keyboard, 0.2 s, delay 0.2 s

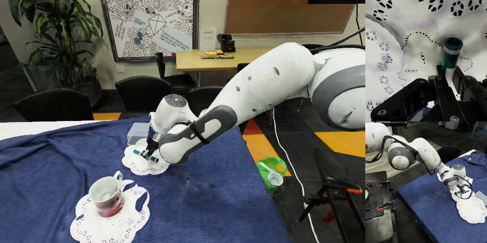R -159 555 559, -39 90 21, -48 0 -88, 17. Camera 579, -1 56 83, 100 2 0

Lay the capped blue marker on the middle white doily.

> w1 x17
